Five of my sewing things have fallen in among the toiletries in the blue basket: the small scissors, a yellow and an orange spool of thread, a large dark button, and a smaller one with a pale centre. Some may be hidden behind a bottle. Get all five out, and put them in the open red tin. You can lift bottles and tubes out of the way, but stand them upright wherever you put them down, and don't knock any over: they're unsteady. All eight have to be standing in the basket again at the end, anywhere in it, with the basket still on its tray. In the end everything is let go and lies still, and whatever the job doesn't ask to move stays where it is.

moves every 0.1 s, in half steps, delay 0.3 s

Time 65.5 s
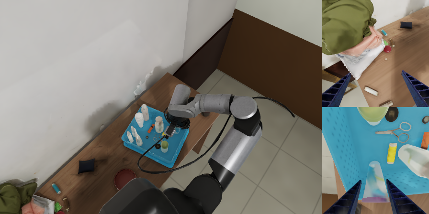C560 R519752362500600501416500554053e569654331 L378720213474559576594499533103e454678129

R497468503
R497470503
R496470502
R499468501
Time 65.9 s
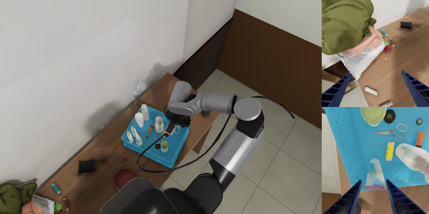C560 R519747362500600500416500554053e570653330 L378720213474559576594499533103e454678129

R499468501
R497468503
R496468502
R497480503
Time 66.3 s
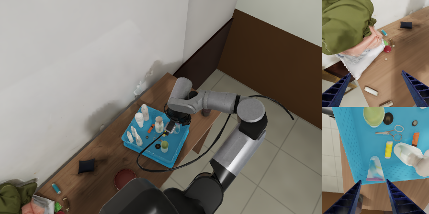C560 R519741362500600500416500554053e571653329 L378720213474559576594499533103e454678129

R497492503
hold
hold
hold
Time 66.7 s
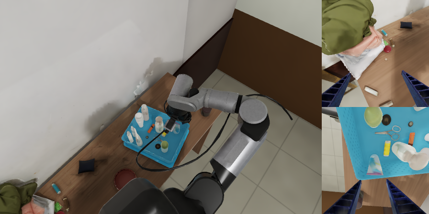C560 R518737362500600501416500554053e571652328 L378720213474559576594499533103e454678129

R487502488500486500500e497500503
R458512454500454500500e488500508
R427526414500420500500e477500514
R420532382500402500500e470500519
R434530378499406499500e473502519
R462520410497436500500e481504513
